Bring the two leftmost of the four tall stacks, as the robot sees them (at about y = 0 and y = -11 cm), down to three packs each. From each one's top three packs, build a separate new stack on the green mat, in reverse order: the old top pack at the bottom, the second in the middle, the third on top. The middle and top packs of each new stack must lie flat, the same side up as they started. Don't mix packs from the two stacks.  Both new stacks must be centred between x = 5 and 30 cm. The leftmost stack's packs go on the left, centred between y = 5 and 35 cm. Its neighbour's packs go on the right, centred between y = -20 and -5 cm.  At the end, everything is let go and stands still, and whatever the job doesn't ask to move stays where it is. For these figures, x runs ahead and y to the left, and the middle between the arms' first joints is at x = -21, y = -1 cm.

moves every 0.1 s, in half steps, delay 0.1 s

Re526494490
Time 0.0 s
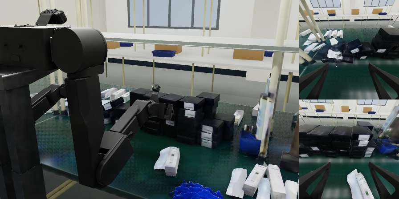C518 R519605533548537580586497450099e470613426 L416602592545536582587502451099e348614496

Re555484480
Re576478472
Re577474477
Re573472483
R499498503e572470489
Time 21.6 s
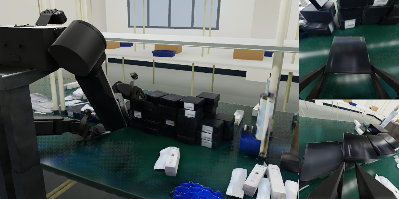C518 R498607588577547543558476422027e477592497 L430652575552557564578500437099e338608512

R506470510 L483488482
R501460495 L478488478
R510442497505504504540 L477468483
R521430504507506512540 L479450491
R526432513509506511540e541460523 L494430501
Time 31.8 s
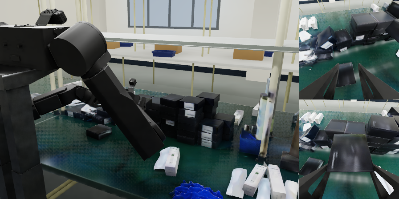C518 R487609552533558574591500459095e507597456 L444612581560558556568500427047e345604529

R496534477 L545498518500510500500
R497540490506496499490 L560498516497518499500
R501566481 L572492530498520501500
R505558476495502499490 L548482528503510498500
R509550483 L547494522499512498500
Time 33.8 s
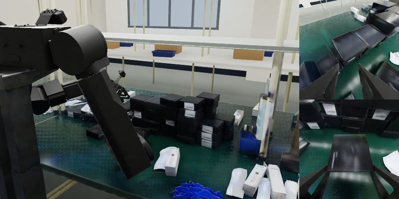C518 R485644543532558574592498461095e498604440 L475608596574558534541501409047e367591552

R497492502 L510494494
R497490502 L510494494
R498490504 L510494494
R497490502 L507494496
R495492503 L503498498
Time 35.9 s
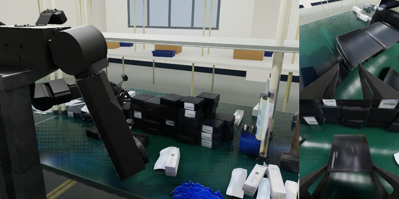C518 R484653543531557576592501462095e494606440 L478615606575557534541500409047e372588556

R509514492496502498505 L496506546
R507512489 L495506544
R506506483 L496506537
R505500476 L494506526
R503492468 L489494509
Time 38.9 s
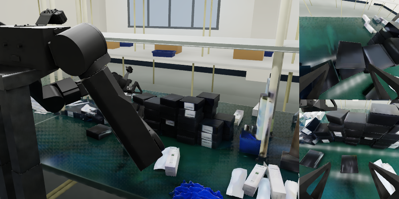C518 R485614543531558576592501462099e506599445 L486604607570557544562483423098e384590551

R506506499 L496502500
R502504499 L496502498
R504502500
hold
L499496503
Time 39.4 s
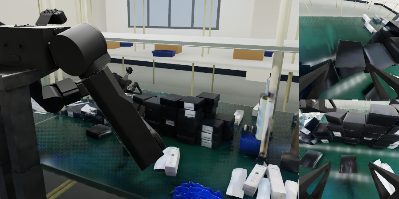C518 R485614543531557576592500461099e507599445 L486605606569557544562483423098e384590551

hold
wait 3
L502508508500496500500
L504518511500494500500
L508528509498492501500
L513538506497492502500
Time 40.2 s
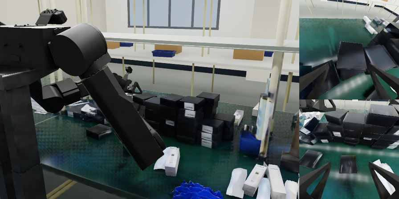C518 R486614543532557576592500461099e507598445 L486605608569556547564484425098e384590551

L517532497
L515528494
L510518494
L509514492
L511512491
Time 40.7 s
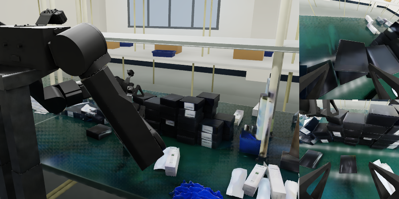C518 R486614543532557576592500461099e507598445 L488609608568556548566483427098e387591549

L512512489
L514512488
L513512486
L514512488499500503500
L512512489
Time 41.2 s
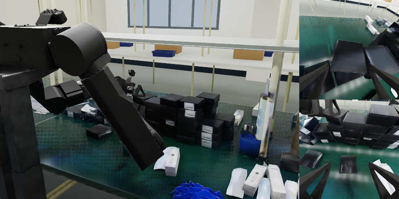C518 R486614543532557576592500461099e507598445 L490609607567556549566483427099e388591549

L512514489503500505500
L510516490508498509500
L513520486506500510500
L513520486506500510500e510492506
L508522491507500512500e509490508
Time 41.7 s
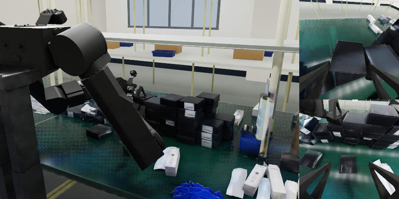C518 R486614543532557576592500461099e507598445 L490610606563555554569491428099e390591548

L505522493508502514500
L495520507506500510500
L494520513501500506500
L492518514
L494518513
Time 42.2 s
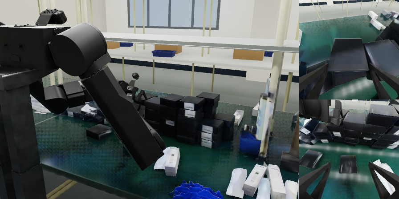C518 R486614543532557576592500461099e507598445 L491613604561557556568499427099e391590549

L498518513499500503500
L495518512
L497518511
L501518509
L498518508
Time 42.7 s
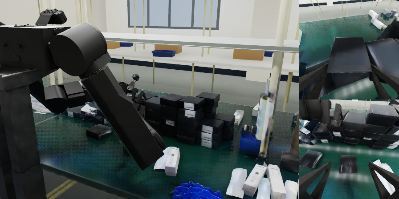C518 R486614543532557576592500461099e507598445 L491614606561556556568500427099e391590549

L495514507
L495514507
L495514507
L495514507
L496510505
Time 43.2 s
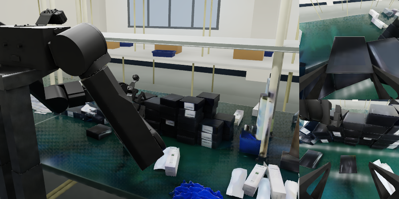C518 R486614543532557576592500461099e507598445 L491615606560557556568500427099e391589550

L497508502
L498504501
hold
hold
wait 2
L500500500500500500480
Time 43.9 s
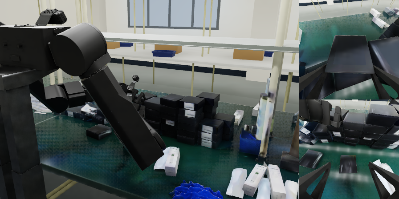C518 R486614543532557576592500461099e507598445 L491616607560557556568500427099e391589550

L500498500500500500480
L489480504500494500485
L479462507500490500485
L469442502503486498485
L459424501507484496490
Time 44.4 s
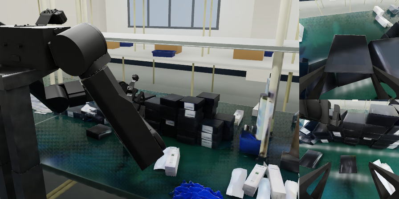C518 R486614543532557576592500461099e507598445 L488615607554561558573500432096e391589549

L454432480509494492490
L452446461508502491490
L449458455507504492490
L448468454508504493490
L449468451509504492490
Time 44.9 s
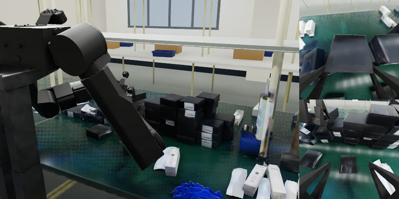C518 R486614543532557576592500461099e507598445 L474611601549562561577500437096e380595547

L449462451508506491490
L472462468507506492490
R504498511499504498460 L469464470508504493490
R510494522499510494460 L459464461508502493490
R514490533501514490460 L443466449509504492490
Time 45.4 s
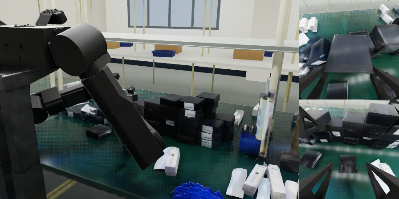C518 R487613544534558574591498459075e507598447 L463610594550561561577500436096e368599542

R496498525501508497471 L463478464506504494490
R499500531498510497487 L465476467508504493490
R514496536497518490500 L460472466509504492490
R515488554500520488500 L444478454508504493490
R510492554498520489500 L438504457504502495490
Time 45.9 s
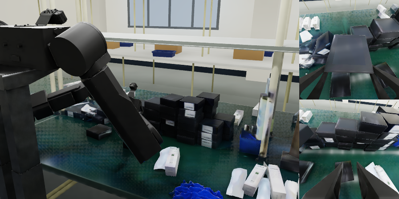C518 R492611551548555568585492448035e505598457 L452612584552560561576500435096e356602536

R514498549496522489500 L445508465506502494490
R514498549496520489500 L448510470506502494490
R513496550497520490500 L454518480506502494490e446506455
R512496546497520490500 L464526486506502494490e456506459
R512496541497518490500 L471526489503500494490
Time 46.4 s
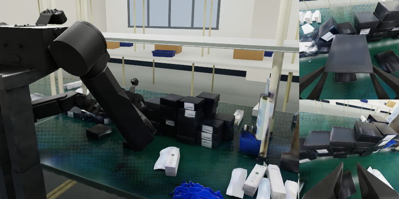C518 R497608562564551557573483434035e499597472 L439622577552559561576501435096e342604526

R509498532498514492500 L474528492
R509500525499512494500 L474520503
R507498521500510496500 L481512504
R504496519501508497500e471506519 L485508502
R502496515501508497500e471508514 L489504502
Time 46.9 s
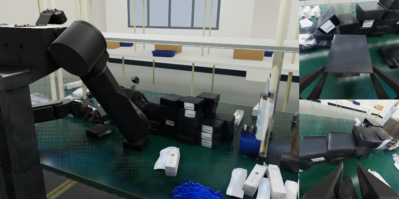C518 R500607568573547549564477427035e495595481 L434630575553559561576500435096e336604521

R497502511498506501500 L490500503
R494506510497504499500 L490500503
R500502512499504498500 L490498503
R499496514499504498500 L490500503
R498494513e478504510 L492498502
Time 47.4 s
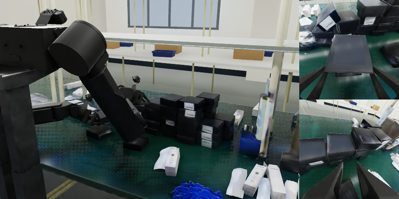C518 R501607570576546546560476424035e492595484 L433633575553559561576500435096e335604520

R496496509e480508505 L495492503
R491504501 L495486503
R488508500 L498482504
R490508499 L498482504
R490508499 L499482503
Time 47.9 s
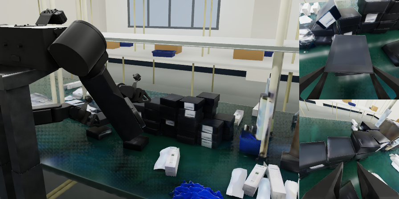C518 R502605572577545545559476423035e490595485 L432635575552559561576500435096e335604520

R490508499 L499482503
R495508499 L501482502
R497506499 L504484500
L505486497
L502492499
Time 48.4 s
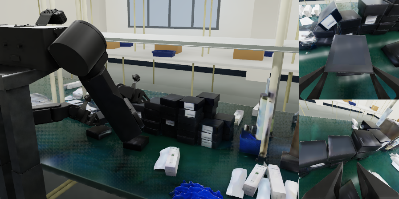C518 R501606572577546545560476423035e489596485 L431634576553558562576500435096e334604520

hold
hold
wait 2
R496522514502504499500 L496518498500494500490
R494544529502508499500 L493536492500490500490
R493554532495506503500 L495554491497492502490
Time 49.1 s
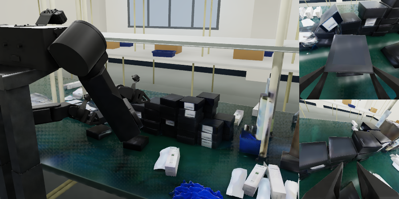C518 R501608574578544545558476422035e488596486 L431633576553556564577500436096e334604519

R503540529 L502564492495496503490
R516516528 L504552495
R517500534 L502542496
R510484542e500466544 L506530494
R505482545e501464546 L507526492
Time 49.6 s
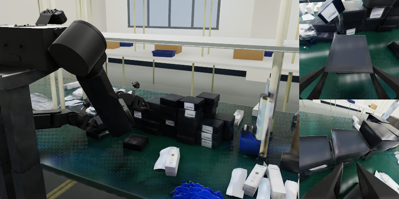C518 R500617580578547542557475422035e481595492 L429642575551557565578501438096e335605516

R510482542 L507522492496500500514
R511488540 L508520493496500500505
R510490538 L505516493
R513490539 L501514490
R513488531 L497508486
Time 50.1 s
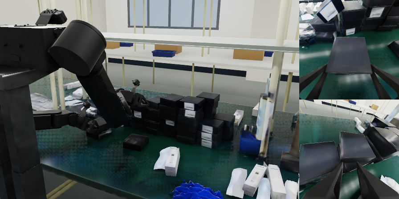C518 R500616590578546543558475422035e478589500 L429642575551556565578501438099e335606516

R513490523e504470528 L493500483
R507478508e519476517 L487492477
R502454499501500495500 L485490474
R508440502504500502540 L485474481
R522430506506500510540 L489460488
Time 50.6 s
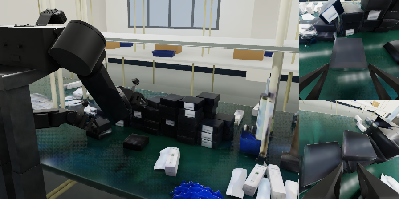C518 R498616591576551540558474422042e478585504 L428639572552557564578499438099e333605515

R531432517509498511540 L499444498
R528446521509498511531 L505440501
R519468510505500509520e532474507 L516440507
R518472503504500502507e530478504 L521442516
R522466501506498494500 L522454515
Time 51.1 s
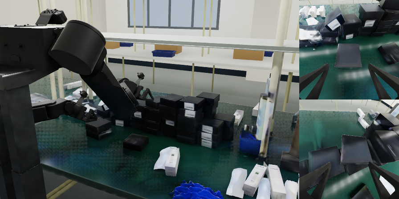C518 R502610592570559540560481422098e484581505 L428626572551558564579499438099e331604517

R517472502505500497500 L518468508e521506509
R509476504 L513486502e516506500
R509478504 L513488502
R510476506504500495500 L516488500
R510476506504500495500 L520482502
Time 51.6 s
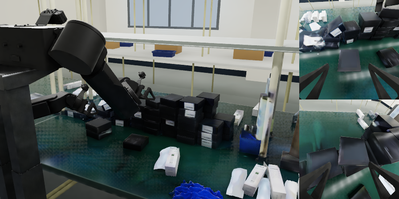C518 R503609592570559540560481422099e486580505 L429619574550558564578501438099e334604520

R510476506505500497500 L519484501
R510476506505500497500e519482505 L516490500
R509482504e518484503 L516490500
R506488503 L516490500
L516492500
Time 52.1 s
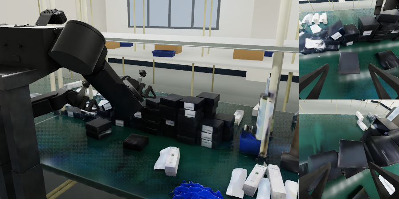C518 R504606593571557541559482422099e488578505 L430615575550558564578501438099e335604522

L514498497
L511504496
L511506496
L511506496
L511506496
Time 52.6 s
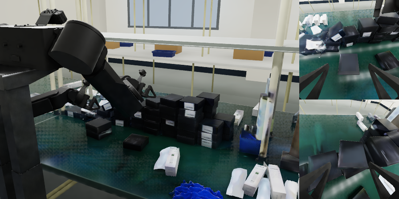C518 R504606593571557541560482422099e488578505 L431613575551557565578500438099e336604523

L506506499
L501506502
L501504502
L501504502
L500506500
L500506500
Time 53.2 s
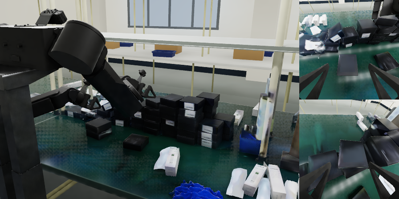C518 R504606593571557541560482422099e488578505 L432613575551557565579500438099e337604523

L498506501
L499504498
hold
hold
R502508503500496500500
R505518509500494500500
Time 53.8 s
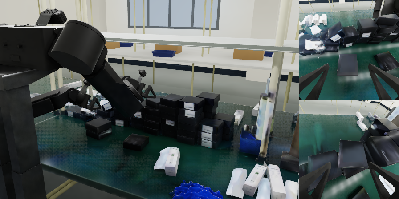C518 R504606593571557541560482422099e488578505 L432613575551557565579500438099e337604523

R506528503498494501500
R508534498497496502500
R508538491
R513536483
R515528482
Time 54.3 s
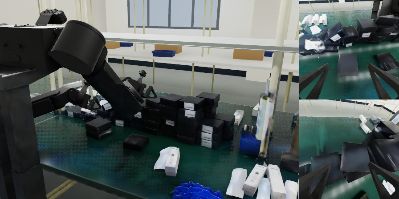C518 R505607595569555547564483425099e489579504 L432613575551557565579500438099e337604523

R512522481
R508522482
R504518484e516502488
R503514485e516502488
R506504487
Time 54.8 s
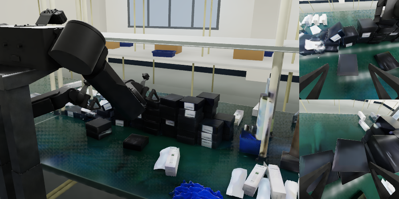C518 R508611592569557545563483424099e491580502 L432613575551557565579500438099e337604523

R506504490502498499500
R505504493503498501500
R503514489504498507500
R502520487505500509500
R504522486508500509500
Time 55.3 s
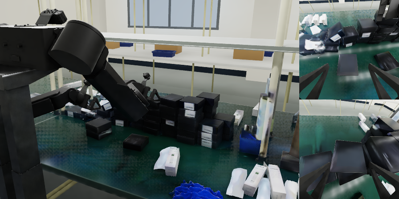C518 R509610591568556548564486425099e494581499 L432613575551557565579500438099e337604523

R505524488509500511500
R503524489507500512500
R501524490507500512500
R498524497503500510500
R494524501501500506500
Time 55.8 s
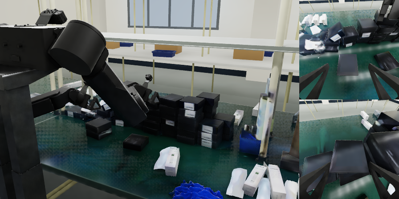C518 R510611591563556553566497425099e493585496 L432613575551557565579500438099e337604523

R492524502
R491530501
R488536502496502505500
R488536500496502505500
R490534499494500506500e493500504
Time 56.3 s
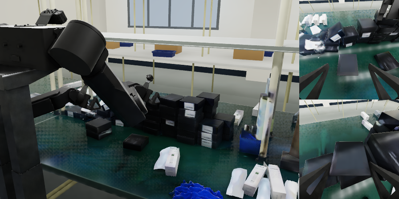C518 R511612592563555555565500424099e493586496 L432613575551557565579500438099e337604523

R494534497494500506500e498500504
R498524497
R496518498
R496516498
R496516498
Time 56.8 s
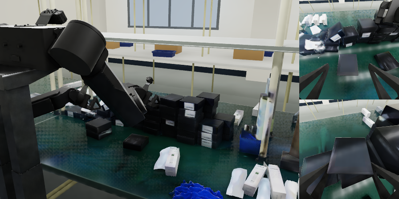C518 R510615592562557554565501424099e492586496 L432613575551557565579500438099e337604523

R499512498
R497508499
R497506499
hold
hold
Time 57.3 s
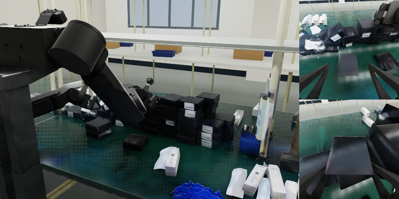C518 R510616592562557553565500424099e492586496 L432613575551557565579500438099e337604523

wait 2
R498498501500500500481
R498496501500500500481
R489478504502494499485
R480460509502488499485
R466444501502478499485
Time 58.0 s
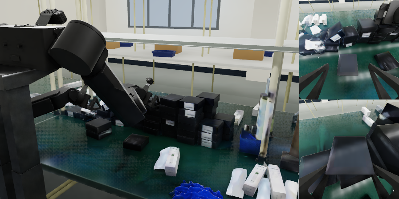C518 R509616592561559553566499425096e493586496 L432613575551557565579500438099e337604523

R457426493505474497490
R466434469510476494490
R469454451511480496490
R468476433508482498490
R478488453503488498490
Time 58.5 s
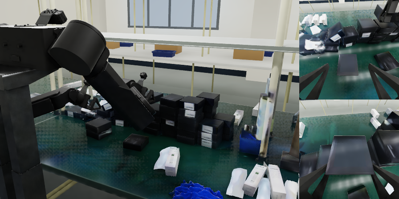C518 R500609585550560562578499438096e500586489 L432613575551557565579500438099e338604523

R478480457506488499490 L517502509500506500460
R477472448508486498490 L535502517500510500460
R468474433510484497490 L543504526500510500463
R485490449506490499490 L528504521500506500483
R480490454504488500490 L534512522499510503500
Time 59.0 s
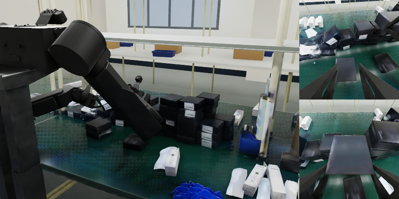C518 R494610571545560567584498445096e506590477 L438613578555556562575500434049e341604527

R475486445504486500490 L552514530497516502500
R467486431506482499490 L564508544501516502500
R480494449504488500490 L539504533501508502500
R481504455504490500490 L537514525497510502500
R481510455506488499490 L551514528497516502500
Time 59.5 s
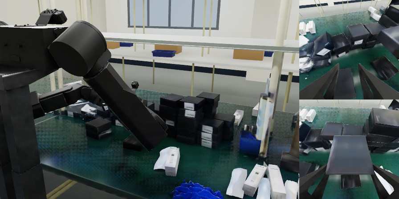C518 R490613559539560570588498453096e509592465 L450613583562556555566501425047e348601535

R473522441505486501490 L563512545499516503500
R488520451501492502490 L540502534500510500500
R492524466 L536512530499510503500
R491524480506498499490 L543520526497514502500
R493536472 L549516537498512504500
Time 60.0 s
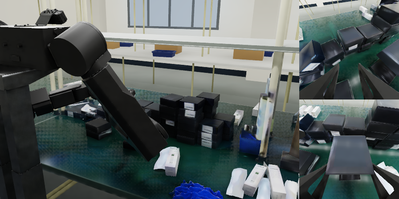C518 R486620550534558574591499459096e509596455 L462615588569557545554501416047e356598543

R495542471 L543502535498508501500
R504530484 L531508526498506501500
R508522491 L523514519497506502500
R509516492 L518512515497506502500
R508512493 L514506517
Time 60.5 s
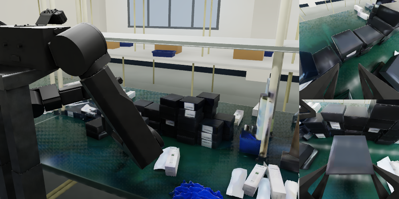C518 R484629545533558574591500459096e506599449 L472616594572557538546501411047e363594549

R507510492 L514506513498502501500
R509508495 L515506510498504501500
R507506496 L513504511
R507506496 L512502514498502501500
R506506494 L510504510
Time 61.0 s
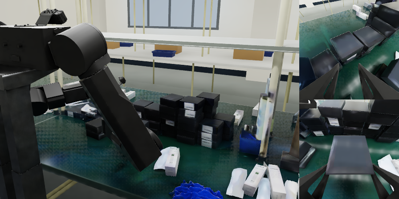C518 R484633544533558574591499459096e504600447 L475616596573558536544501410047e367592551

R505500497 L505502509
R506494499 L501502506
R506490503 L500502504
R506490503 L500502504
R506490503 L502502503
R505490501
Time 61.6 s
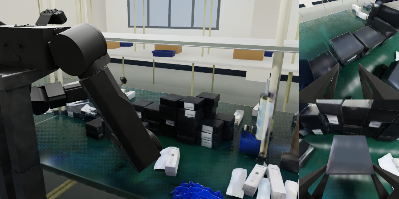C518 R484634543534559574591499459096e504601446 L476616596573558536543501410047e368591552

R505492501
R504496500
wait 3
R501516502501496502490 L497520511500498500500
R500534504500494500490 L494542522500494500500
R508548498 L492552530499494503500
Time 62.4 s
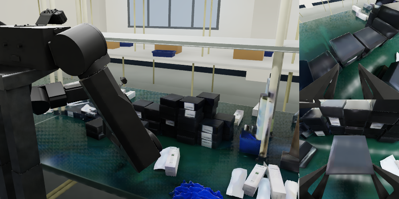C518 R483634545531557576592501461096e504601446 L477618598574557536544500410047e369591552

R508554493 L495548531
R503542494 L496526537
R496530498 L498508540
R492518502 L498500540
R492510502 L497502539
